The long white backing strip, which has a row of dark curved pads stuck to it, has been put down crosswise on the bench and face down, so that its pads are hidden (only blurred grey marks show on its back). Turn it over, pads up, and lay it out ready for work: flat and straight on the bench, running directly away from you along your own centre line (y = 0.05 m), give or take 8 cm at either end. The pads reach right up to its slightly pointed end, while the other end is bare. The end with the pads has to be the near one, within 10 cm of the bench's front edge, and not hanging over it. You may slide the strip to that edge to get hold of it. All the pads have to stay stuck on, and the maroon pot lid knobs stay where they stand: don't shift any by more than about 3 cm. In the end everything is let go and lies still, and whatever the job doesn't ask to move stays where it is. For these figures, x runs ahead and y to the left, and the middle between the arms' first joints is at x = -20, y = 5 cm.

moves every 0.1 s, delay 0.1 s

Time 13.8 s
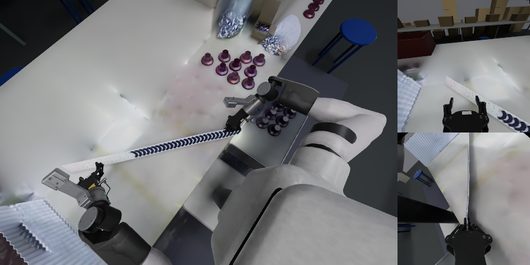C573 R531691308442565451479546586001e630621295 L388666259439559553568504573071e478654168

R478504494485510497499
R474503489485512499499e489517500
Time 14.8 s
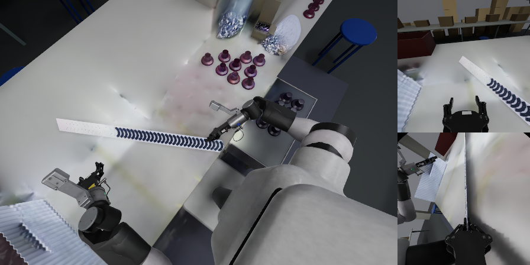C573 R507694296424548457511575565001e621640281 L388666259439559553568504573071e478654168

R472500477494512502499
R470500475494512502499
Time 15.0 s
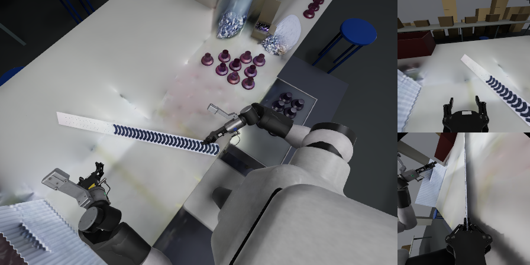C573 R502694293420546462515578561001e618644273 L388666259439559553568504573071e478654168

R470500475494512502499
R470500474494512503499
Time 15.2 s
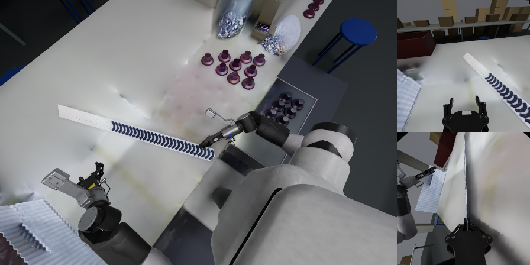C573 R496695288416544467520580557001e615647265 L388666259439559553568504573071e478654168

R471500475495511503499e486504464
R480500481496508502499e492501478
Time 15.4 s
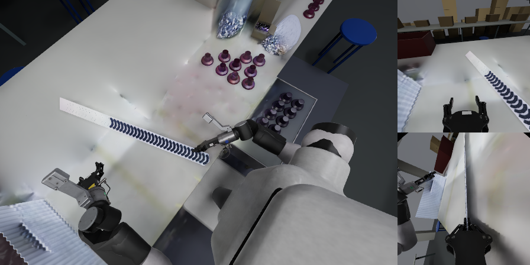C573 R489695282413541474523583551001e611649256 L388666259439559553568504573071e478654168

R484499484497506501499
R485499486498506501499
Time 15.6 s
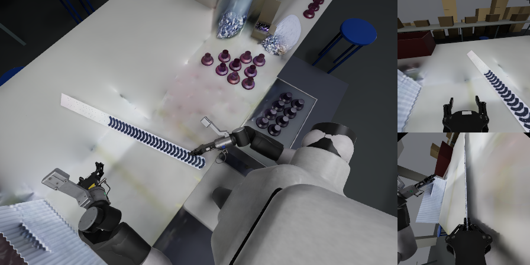C573 R486695280411540477525583549001e609649252 L388666259439559553568504573071e478654168

R485499486498506502499
R488499489498505502499e500499495
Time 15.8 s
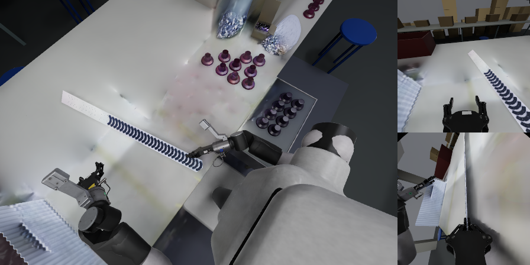C573 R483695278410539480526584548001e609649250 L388666259439559553568504573071e478654168

R490500491498504501499e503499502
R493501492499502500499
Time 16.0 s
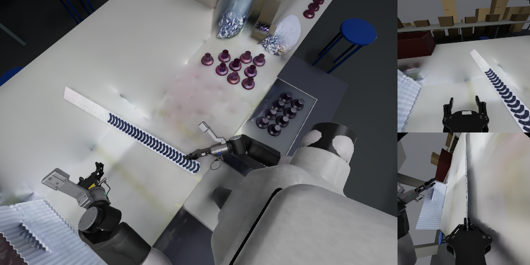C573 R480695276409538483527585545001e608649249 L388666259439559553568504573071e478654168

R494500493499502500499
R494499495499503501499
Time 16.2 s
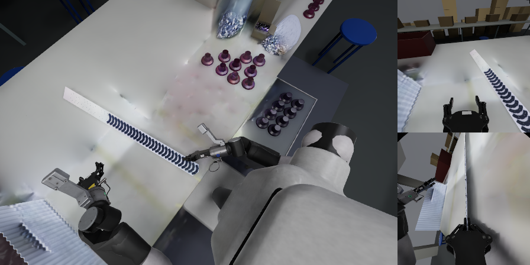C573 R480695275409538483528585545001e608649249 L388666259439559553568504573071e478654168

R494499495499503501499e503499505
R494500495e505500509
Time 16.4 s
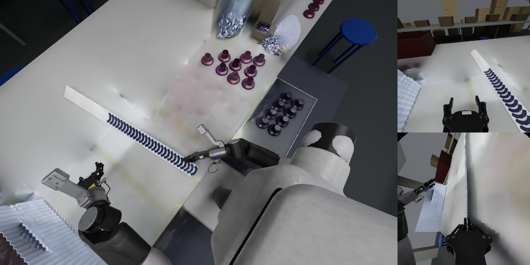C573 R478695274409538485528585544001e608649248 L388666259439559553568504573071e478654168

R497500496500501500499
R498499498
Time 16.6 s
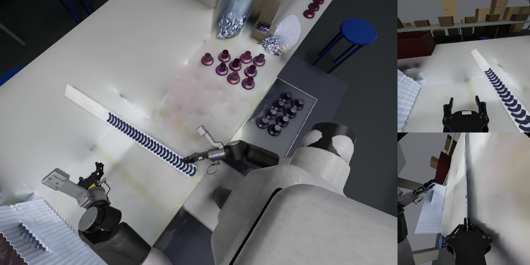C573 R477695273408538486529585543001e609649250 L388666259439559553568504573071e478654168

Re502500503
Re502500504
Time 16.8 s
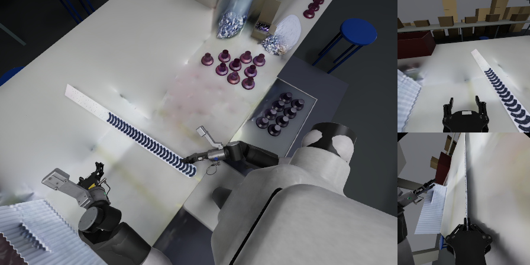C573 R477695273408538486529586543001e609649250 L388666259439559553568504573071e478654168

hold
hold
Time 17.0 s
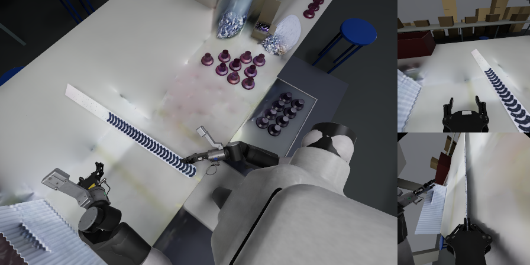C573 R477695272408538487529586543001e609649251 L388666259439559553568504573071e478654168

hold
R499499500500500500519
R499499500500500500519
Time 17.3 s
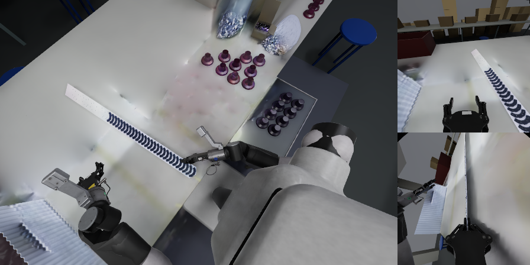C573 R477695273408538487529586543004e609649251 L388666259439559553568504573071e478654168

R500499500500500500515
hold
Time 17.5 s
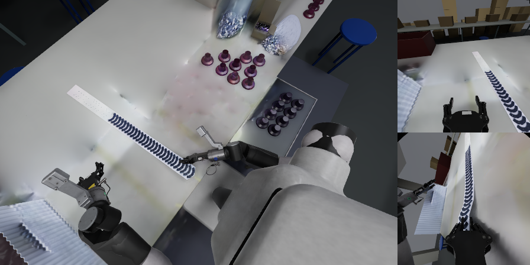C573 R477695273408538487529586543018e609649251 L388666259439559553568504573071e478654168

hold
hold
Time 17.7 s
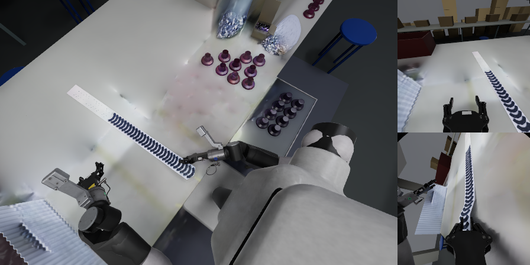C573 R477695273408538487529586543019e609649251 L388666259439559553568504573071e478654168

hold
R505501507
R509501513
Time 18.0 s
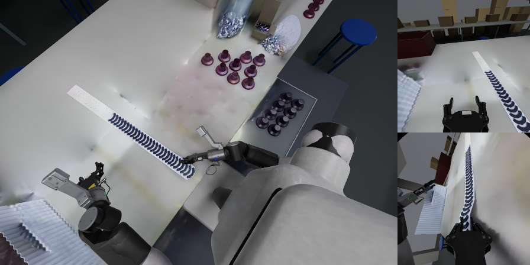C573 R477695273408538486529586543019e610649251 L388666259439559553568504573071e478654168

R515500522
R518498526
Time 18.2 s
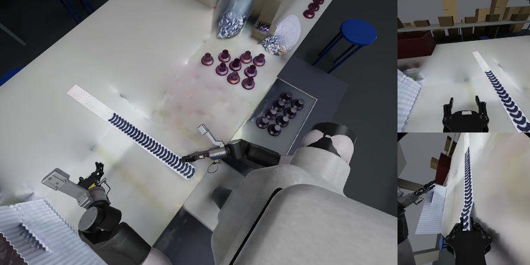C573 R479695276408537486529586543019e611648252 L388666259439559553568504573071e478654168

R519487529
R519476528
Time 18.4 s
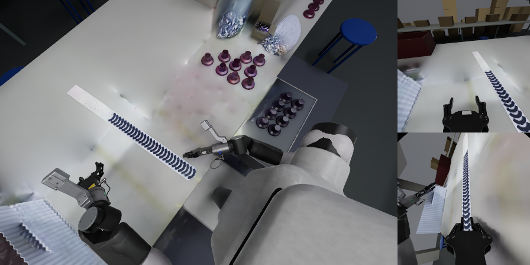C573 R484693282408538486529586542019e613647255 L388666259439559553568504573071e478654168

R515464524501500500515
R513460520501500500515
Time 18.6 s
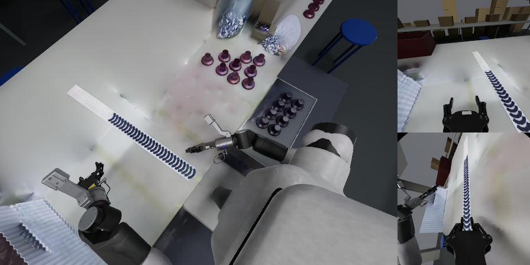C573 R487686287408538486529586542024e615646255 L388666259439559553568504573071e478654168

R509461515501500501540
R507467511501501500537
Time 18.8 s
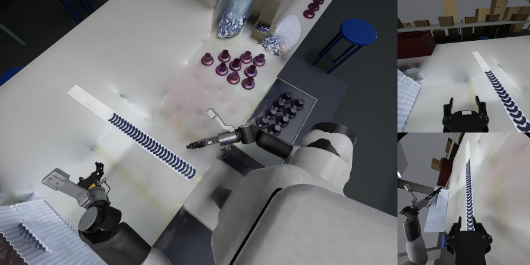C573 R489678289408537486528586542043e616645255 L388666259439559553568504573071e478654168

R504481506501501500526
R501493503501501500509
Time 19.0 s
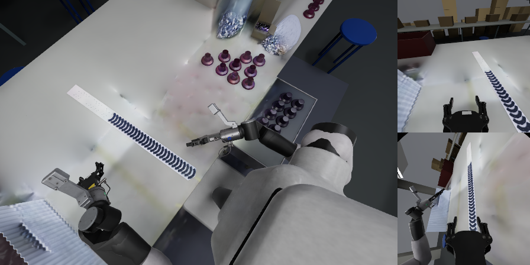C573 R489673291408537486528586543068e617644255 L388666259439559553568504573071e478654168

hold
hold
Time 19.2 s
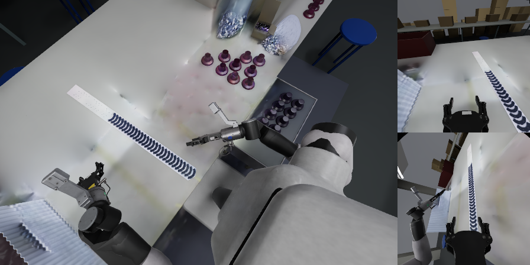C573 R490674291408538487529586543069e617644255 L388666259439559553568504573071e478654168

hold
hold
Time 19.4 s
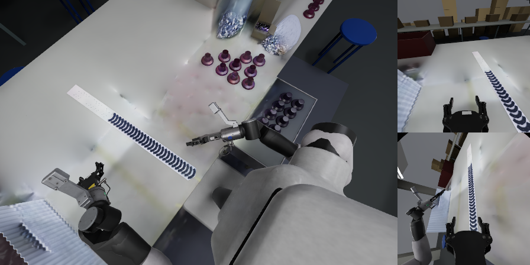C573 R490674291408538487529586543069e617644255 L388666259439559553568504573071e478654168

hold
hold
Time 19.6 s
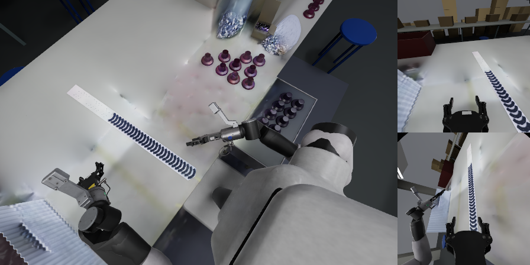C573 R490674291408538487529586543069e617644254 L388666259439559553568504573071e478654168

hold
hold
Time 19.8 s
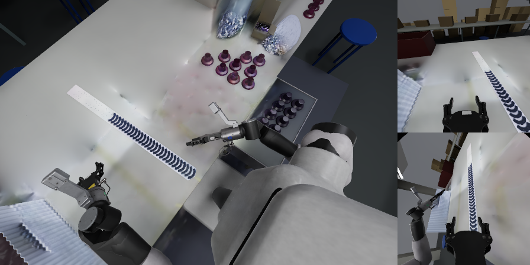C573 R490674291408538487529586543069e617644254 L388666259439559553568504573071e478654168

hold
hold
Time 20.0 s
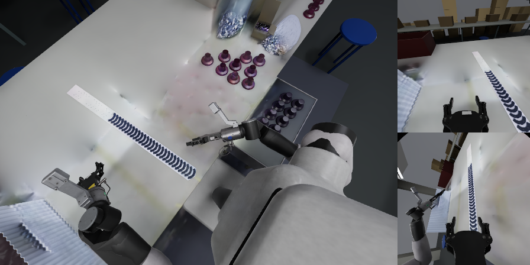C573 R490674291408538487529586543069e617644254 L388666259439559553568504573071e478654168

hold
hold
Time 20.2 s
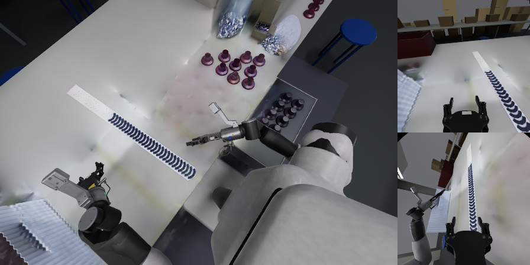C573 R490674291408538487529586543069e617644254 L388666259439559553568504573071e478654168

hold
hold
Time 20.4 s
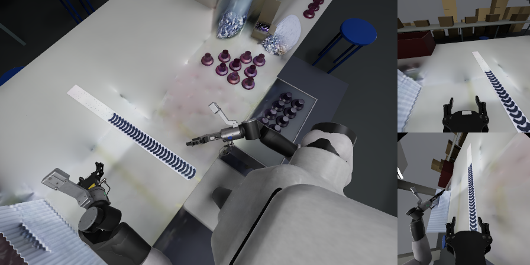C573 R490674291408538487529586543069e617644254 L388666259439559553568504573071e478654168

done
